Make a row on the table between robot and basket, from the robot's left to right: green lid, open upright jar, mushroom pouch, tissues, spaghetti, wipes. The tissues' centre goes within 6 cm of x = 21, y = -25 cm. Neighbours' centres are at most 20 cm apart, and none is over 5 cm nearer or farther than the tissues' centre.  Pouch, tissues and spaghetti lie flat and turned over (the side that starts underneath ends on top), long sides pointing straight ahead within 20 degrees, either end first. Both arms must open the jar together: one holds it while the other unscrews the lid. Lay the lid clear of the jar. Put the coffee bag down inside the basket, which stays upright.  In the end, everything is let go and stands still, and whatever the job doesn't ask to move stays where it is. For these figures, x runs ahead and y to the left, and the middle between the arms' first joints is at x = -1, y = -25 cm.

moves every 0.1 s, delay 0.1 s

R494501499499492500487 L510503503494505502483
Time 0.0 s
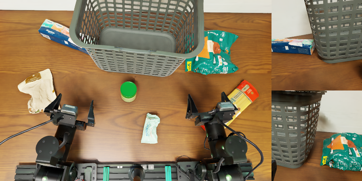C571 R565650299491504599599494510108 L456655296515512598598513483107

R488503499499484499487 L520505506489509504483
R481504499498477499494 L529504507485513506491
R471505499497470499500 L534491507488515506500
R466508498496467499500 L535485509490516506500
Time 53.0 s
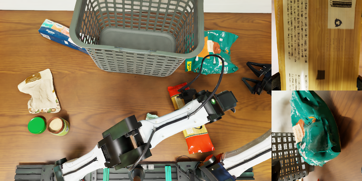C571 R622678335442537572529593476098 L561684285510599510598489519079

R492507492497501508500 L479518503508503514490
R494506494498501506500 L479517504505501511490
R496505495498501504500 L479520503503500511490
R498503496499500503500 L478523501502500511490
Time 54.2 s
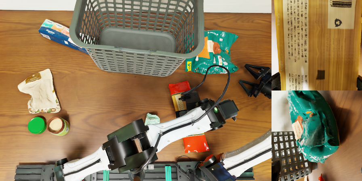C571 R619680333440535572522594473098 L561689286505598520599492514079

L475522495498500512490
L478520495498500510490
L484517494497499507490
L488514493496499505490
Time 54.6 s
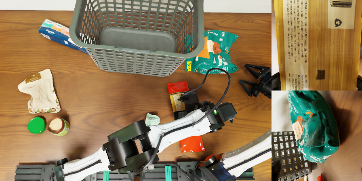C571 R620680333440535572523594474098 L558691287499597525599498511079

L492511493495498503490
L494509493495498502490
L495508494495498502490
L497507494495498501490
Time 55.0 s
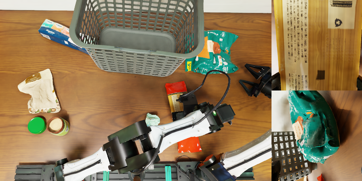C571 R620680333440535572523594474098 L556692286497597524599501511079

L499506495496498500490
L500505496496499499490
L500504497497499499490
L500503497
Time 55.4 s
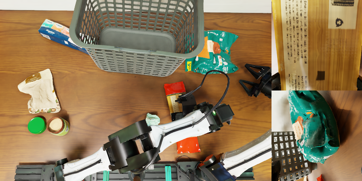C571 R620680333440535572523594474098 L556693286496598522599501513079

L500503498
L500502498
L500502498
L500502498
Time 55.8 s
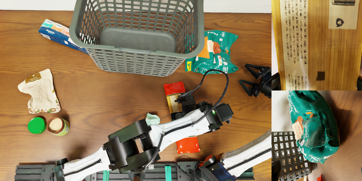C571 R620680333440535572523594474098 L556694285496598521599501513079

L500502498
L500502498
L500501498
L500501498
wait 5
R495506505 L500501499500501501530
R491512511 L500501498500501501530
R482514517 L501500500500501500523
R500500500500500500500 L500500500500500500500
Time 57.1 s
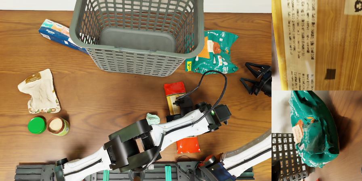C571 R620681337442534574528594479098 L555696282496599513599502517107

R500500500500500500500 L500500500500500500500
R507499500504500496500
R505500502504500496500 L499499504503502501500
L499499504505504502500
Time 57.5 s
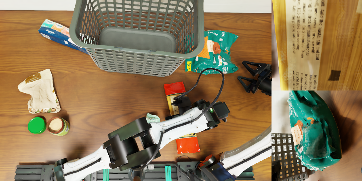C571 R619681337441534573526594477098 L555696282497600508598501521107

L499499505505505502500
L499499505506506502500
L499499505506506502500
R500503499500500500500 L502495506506506503500
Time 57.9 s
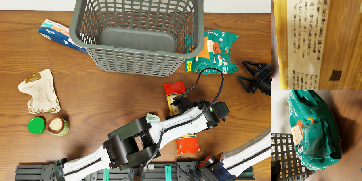C571 R619681337441534573527594478098 L555696281497600508597501522107

R498505497 L504492506506506503500
R497507496498501502500 L507484508506506502500
R495509495497501503500 L511478510508506501500
R493511493495501505500 L512468512509506499500
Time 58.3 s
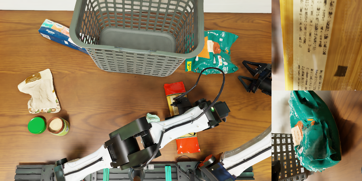C571 R619681338441534573528594479098 L554696280493600503597506522107

R493512493494501506500 L513458515511506498500
R494510494495501505500 L514448515513509495500
R494509494495501505500 L516446517516511493500
R494507495496501505500 L515447517517512492500
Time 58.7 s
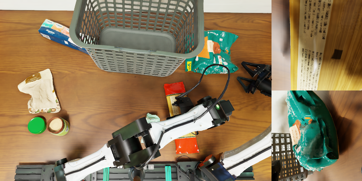C571 R619682337441534573527594478098 L554691278490600500597509521107

R495507495496501505500 L515450518517511492500
R495507495496501505500 L515448521522516490500
R495507495496501504500 L515445523526522488500
R496505496497501504500 L513444523530526489500
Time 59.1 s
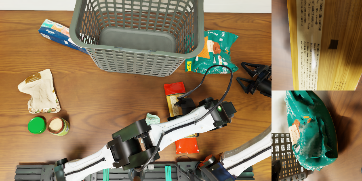C571 R618683337441534573526594477098 L555689277493600503599507515107

R497503498498501502500 L509446523531528492500
R499501499 L508451525533528494500
L506454527533527496500
L506453529534527498500
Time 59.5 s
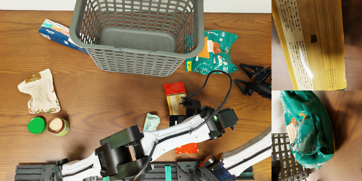C571 R617684336440535572522594474098 L556686278504598518600498492107

L508451530535526499500
L509451530535525499500
L509450530534524500500
L507451527530518500500
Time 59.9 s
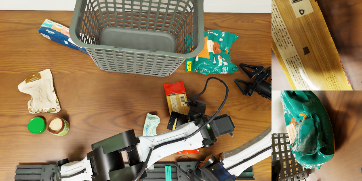C571 R617684336440535572523594474098 L557685281511594533595500468107

L506450525525512499500
L507450522521507498500
L508450520519504496500
L509450519518503495500
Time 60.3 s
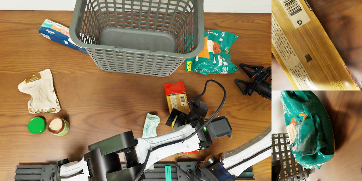C571 R617684336440535572523594474098 L557685282512591539590507458107

L509450519518502494500
L509455518516501494500
L505466516513500496500
L503479513510498499500
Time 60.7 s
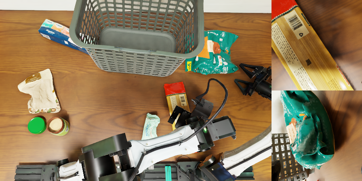C571 R617684336440534572523594474097 L559676285518587547589506454107

L501489510507498500500
L499494507505498500500
L498500504502499501500
L498501501
